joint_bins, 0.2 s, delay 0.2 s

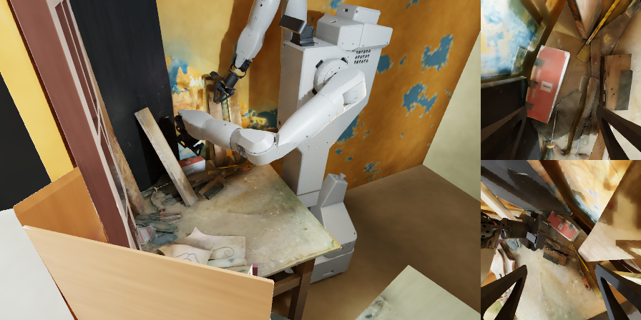R joints 11 -189 3 148 133 5 17, 402 -224 412, 59 -1 -80, -55 -74 -40, 90. L joints 68 15 -82 -77 -8 -1 78, 573 -144 200, -14 -25 -96, -51 85 -15, 89. Camera 763 1096 981, -28 -78 -56, -94 34 0

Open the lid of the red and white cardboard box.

128 128 128 128 128 128 128 254 133 117 116 134 112 101 126 255
